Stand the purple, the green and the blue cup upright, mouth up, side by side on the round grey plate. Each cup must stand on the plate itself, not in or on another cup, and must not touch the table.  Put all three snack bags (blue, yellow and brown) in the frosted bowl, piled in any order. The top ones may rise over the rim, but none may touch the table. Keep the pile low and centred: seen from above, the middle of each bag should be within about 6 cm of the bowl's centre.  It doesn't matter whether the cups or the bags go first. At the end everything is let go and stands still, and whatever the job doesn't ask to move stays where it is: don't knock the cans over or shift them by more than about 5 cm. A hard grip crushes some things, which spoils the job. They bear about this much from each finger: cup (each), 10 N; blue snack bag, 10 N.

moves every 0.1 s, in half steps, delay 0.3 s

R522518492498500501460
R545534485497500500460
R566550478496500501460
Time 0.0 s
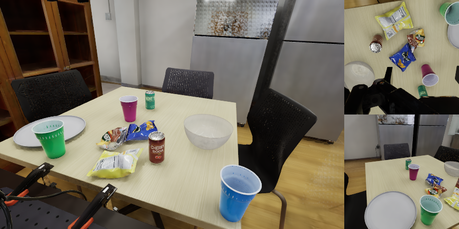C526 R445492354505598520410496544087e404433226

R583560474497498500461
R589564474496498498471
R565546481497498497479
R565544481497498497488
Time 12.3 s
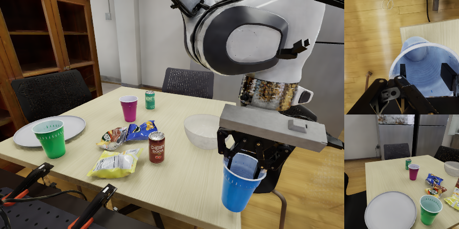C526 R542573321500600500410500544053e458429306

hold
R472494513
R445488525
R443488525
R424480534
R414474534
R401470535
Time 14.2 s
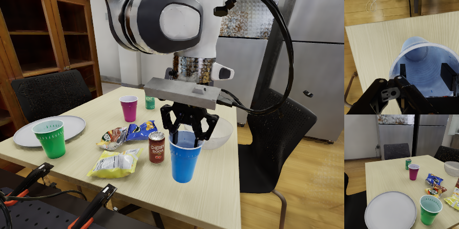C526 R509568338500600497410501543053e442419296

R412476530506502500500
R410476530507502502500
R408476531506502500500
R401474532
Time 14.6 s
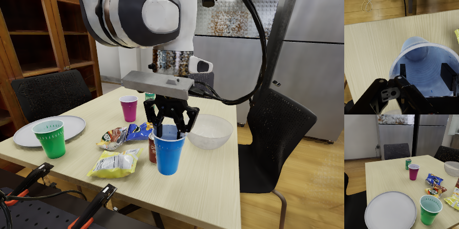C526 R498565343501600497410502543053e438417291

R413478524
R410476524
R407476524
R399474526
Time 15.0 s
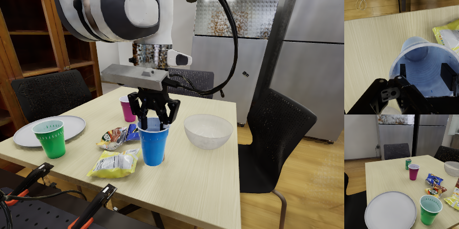C526 R487563349501600498410502543053e435416286

R413478519
R412476517
R411476518
R403476522
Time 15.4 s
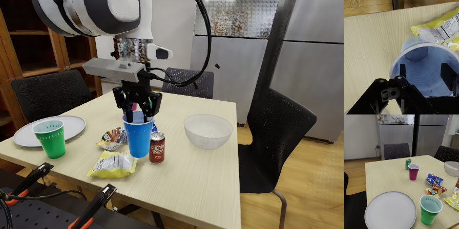C526 R476561355502600500410502543053e432415283

R416478516
R414478516
R411478516
R402478521
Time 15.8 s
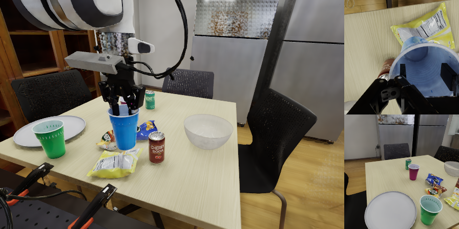C526 R465559360502600500410502543053e429414281

R417480513500504506500
R414480516500504506500
R412478520500504506500
R404476526500504506500
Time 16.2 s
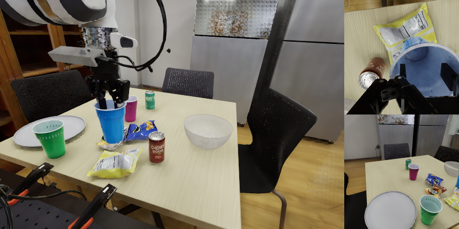C526 R455556365503600500410502543053e427414280

R419478522500504506500
R417478523500504506500
R414476523498504504500
R407476527497504505500
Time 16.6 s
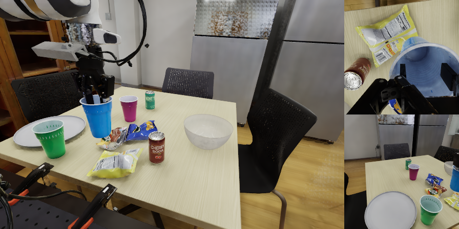C526 R444555369502600501410502543053e425414280

R420480521497504505500
R419482522497504505500
R417484526497504505500
R407484529495504504500
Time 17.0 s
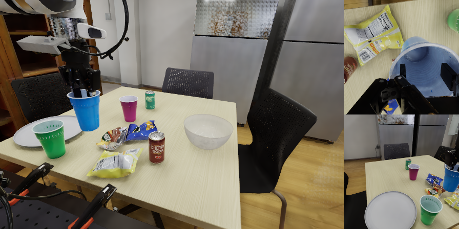C526 R433552374502600501410501543053e424414281

R420490523495504504500
R419490525495504504500
R417490526494504505500
R408488531494504505500
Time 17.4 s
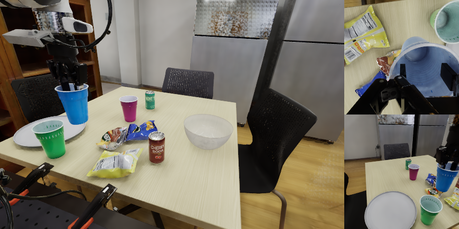C526 R422549379502600502410501543053e422414282

R421490525494504505500
R420492526494504505500
R417492526494504505500
R408488531494504502500
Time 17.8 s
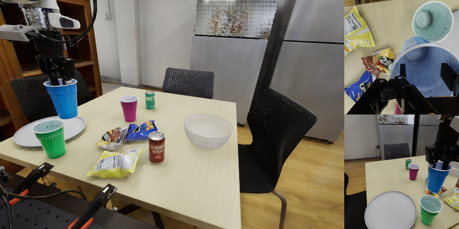C526 R411546384502600502410501543053e421414285

R423492524494504502500
R419492525494504502500
R418492528494504502500
R411490531494504502500
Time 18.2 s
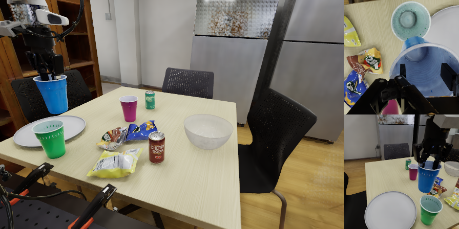C526 R400544389501600503410500543053e419415289

R426492524494504502500
R424498525494502502500
R421504528493502501500
R412508533493502501500
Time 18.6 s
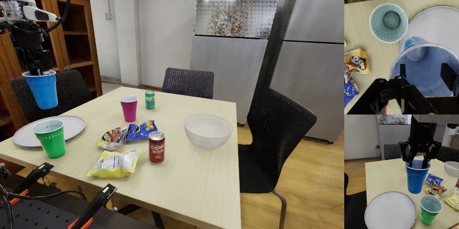C526 R389542394501600503410499543053e417416294

R427508525494502500500
R428522527494502500500
R430536528495502497500
R424544531495502497500
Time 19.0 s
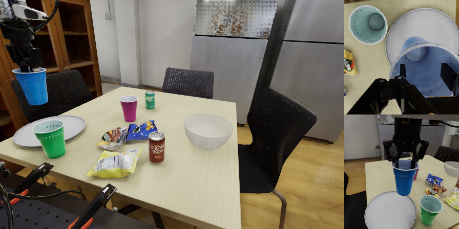C526 R378541399499600502410498544053e415418299

R437540525495502497500
R444556521
R453570522
R453584522
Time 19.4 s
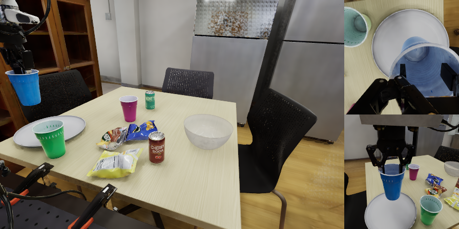C526 R368545403499600502410499544053e412421307

R460572518
R468580514
R475584511
R481590508
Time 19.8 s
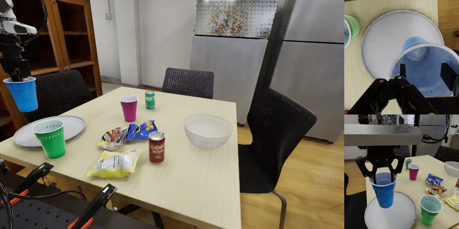C526 R361553406500600500410500544053e409425316

R485578507
R490574506
R495564507
R498554504
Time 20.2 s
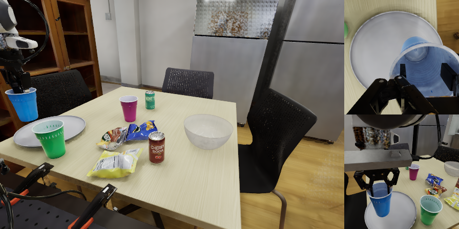C526 R358565407499600500410500544053e406430323

R500548503
R498540501
R498534501
R498530501
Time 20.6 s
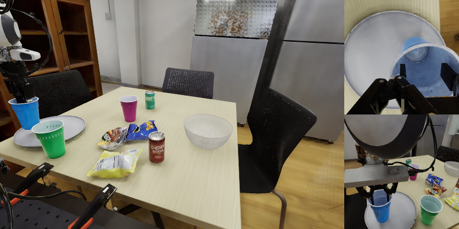C526 R357574407499600499410500544053e405435328

R498528501
R500526500
R500526500
R500522500
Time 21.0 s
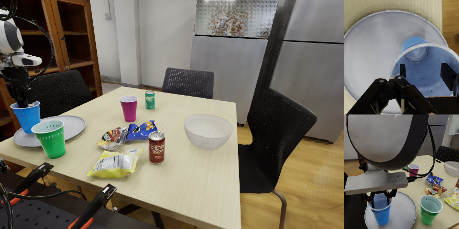C526 R357578407499600499410499544053e404437331

R500516500
R502512499
R502508499
R502508499
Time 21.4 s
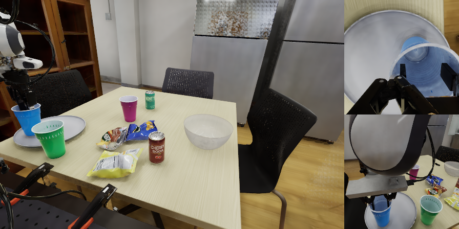C526 R357580408499600499410499544053e403438332

R502506499502500499483
R500504500502500499483
R502504499500500500486
R502502499500500500495
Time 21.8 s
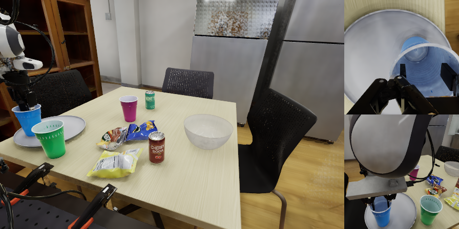C526 R357581408500600500410500544052e403439332

hold
hold
R500500500
hold
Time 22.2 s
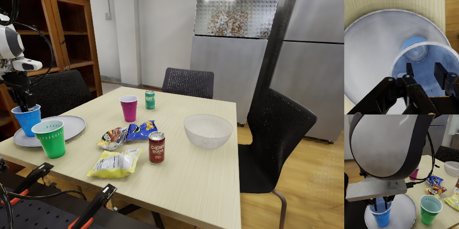C526 R357582408500600500410500544036e402439332

hold
R502470499
R502442499
R517402486
R532370470
R554376446
R570394425
R577420411494498502500
R581450404494498502500
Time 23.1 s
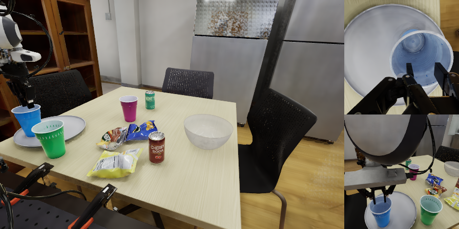C526 R358572410501600502411500545036e404434327

R582468402494498502500
R582478402494496502500
R557482425495496504500
R557488431
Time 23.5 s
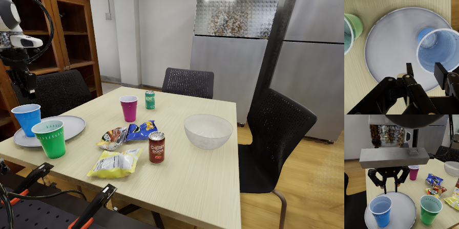C526 R369561402502600502411500546036e409425316

R559494431
R567498424
R553496439
R557502438
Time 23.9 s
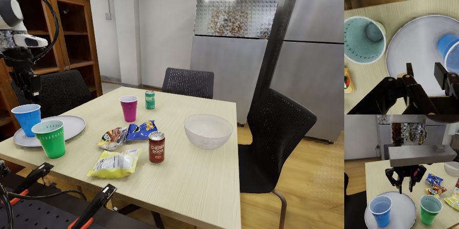C526 R378561393502600500411502545036e413421309

R559506439
R563512436
R555510445
R543514455
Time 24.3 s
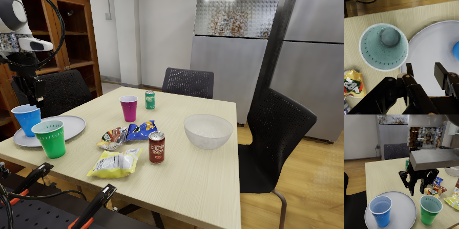C526 R386563385502600499411502545036e415419304

R530518467
R522520473
R519522479
R517520483
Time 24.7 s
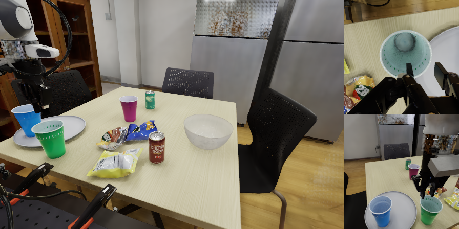C526 R394567379502600499411502545036e416418302

R515520487
R515520490
R516518491
R516518491
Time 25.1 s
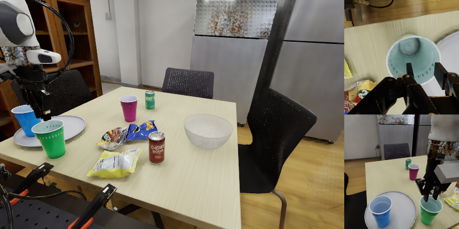C526 R396570376501600500411501545036e416418303

R516516491
R513510494
R512506495
R510502497
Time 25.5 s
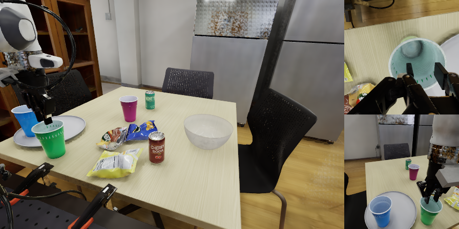C526 R396573375500600500411501546036e417419305

R510500497
R510498497
R510498497
R510498497
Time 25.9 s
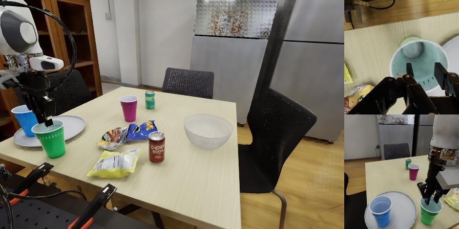C526 R397574375500600499411500546036e417420306

R506498498
R502498496
R497496497
R496496498
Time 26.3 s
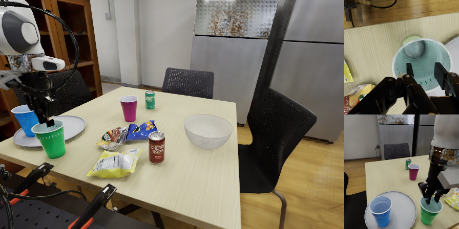C526 R398574375500600499410500544036e417420306

R496496498
R496496498
R497496500
R499496498
hold
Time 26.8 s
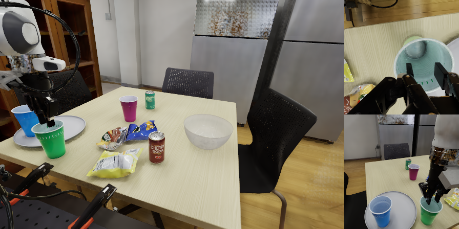C526 R398574375500600499410500544036e417419306

hold
hold
hold
hold
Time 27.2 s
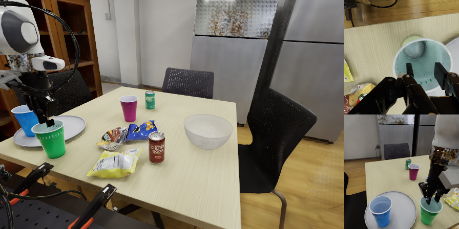C526 R398574375500600500410500544036e417419305

hold
R498506501
R497512503
R497516503
R498522504
R497526505
R495528507
R497532508
R497534508
R498532510
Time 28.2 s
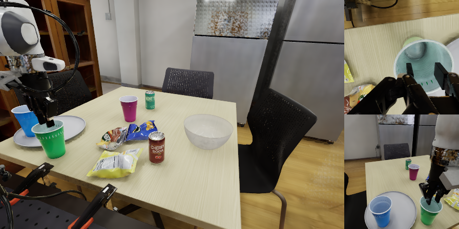C526 R398575374500600500410500544036e417420306

R499532508502502499517
R501532510502502499517
R502534512502500499514
R503536510500500497506
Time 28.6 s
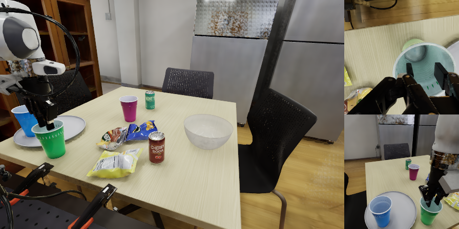C526 R398577374499600500410500544037e417421308

R503530510
R502530512
R500528513
R499528514
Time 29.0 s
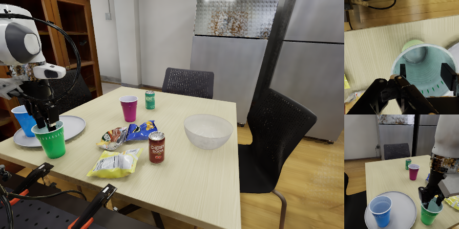C526 R398580374499600500410499544053e417422311

R499528514
R499524514
R499522514
R499520511
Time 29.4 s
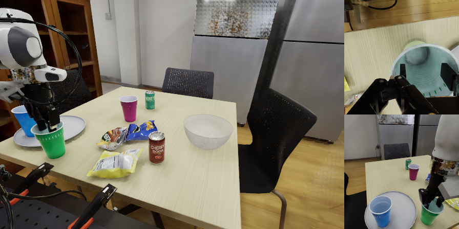C526 R398581373499600500410499544053e417422313

R499520511
R499520511
R498518510
R500516506
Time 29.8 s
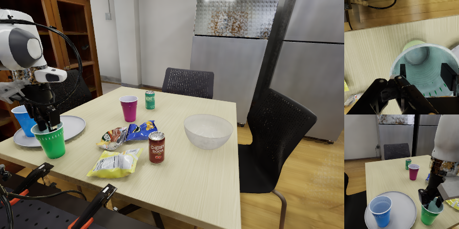C526 R398582374499600500410499544053e416423314

R501512502
R500500500
R500500500
hold
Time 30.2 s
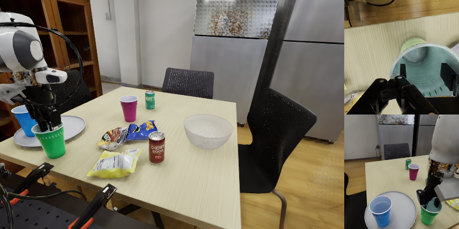C526 R398583375500600501410500544053e416424315

hold
R500484500
R500470500
R500446500
R500422497
R500424494
R501436492
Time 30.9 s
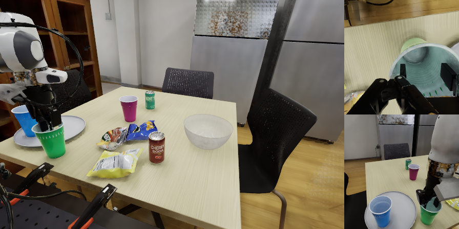C526 R398583376500600501410500544053e416424315

R502454487
R504470483
R504478480
R504480480
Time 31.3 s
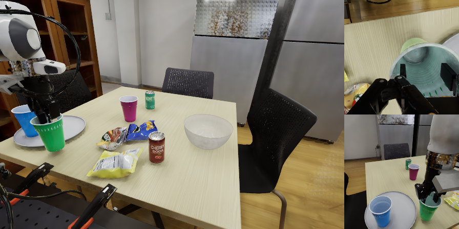C526 R397577378501600501411501545053e416421310

R504480483
R504482489
R500486494
R500494497
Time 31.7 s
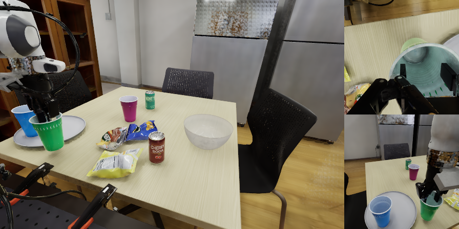C526 R397575376501600500411501545053e416420308

hold
R498504501
R498506504
R498506504
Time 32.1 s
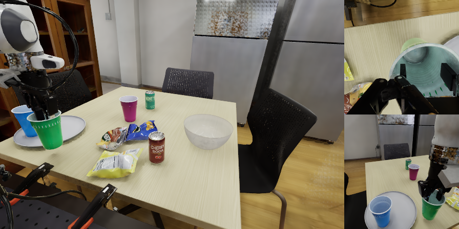C526 R398573375500600500410500544053e417419305

R498506504
R498506504
R498506504
R498506504
R498504504
R498504507
R498502507
R498500507
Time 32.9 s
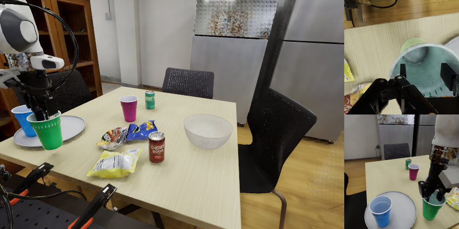C526 R398573375500600500410501544053e417419305

R500500506
hold
hold
hold
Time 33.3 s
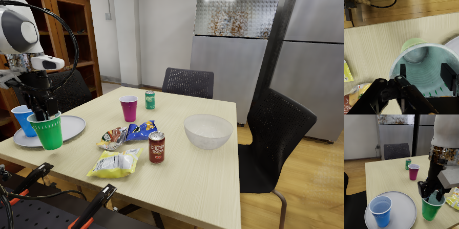C526 R398574375500600500410500544053e417419305

hold
R488482523
R475466548
R457442579
R441426600
R435430600
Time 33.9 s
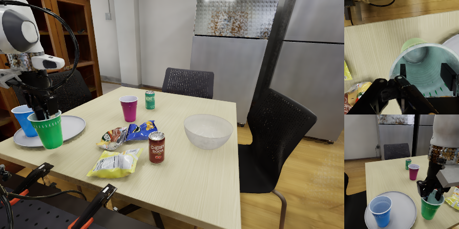C526 R397573377500600501410500544053e417419306

R437442590
R442458581494502500500
R457478555494504500500
R470522536494504500500
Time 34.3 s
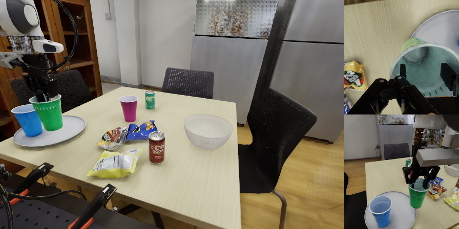C526 R391562392500600502410499543053e416420306

R480562517494504500500
R485588507494502500500
R488580508
R492572509
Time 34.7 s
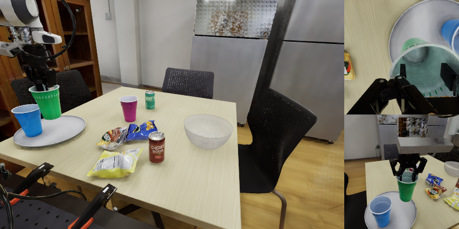C526 R385559401499600502410499543053e415422311

R495560510
R498550510
R501542507
R501536507500502494500
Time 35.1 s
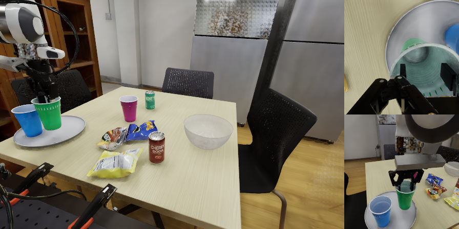C526 R384570401498600499410498544053e414426319

R502528506500502494500
R501524507503502495500
R500522506503500495500
R501522504
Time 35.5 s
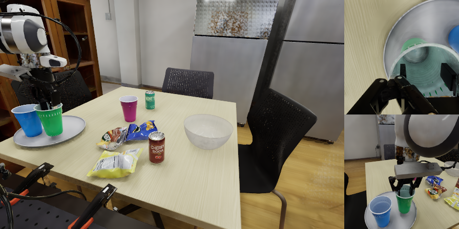C526 R384577401498600499410499544053e413429324

R501522502
R503518503
R503512503
R501506504
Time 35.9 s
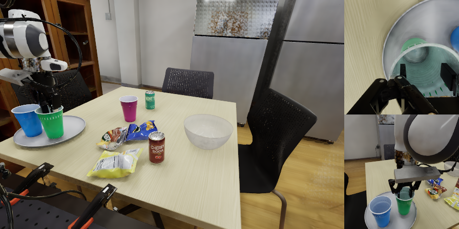C526 R384580401498600499410499544053e413431326

R501502504
R501500504
R501500502502502496483
R500502500500502497483
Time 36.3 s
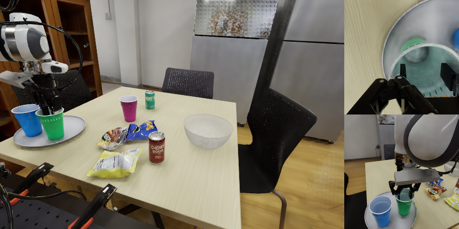C526 R384582401498600499410499544053e412432327

R500502500500500500486
R501502502500500500495
R503500500
R500500500
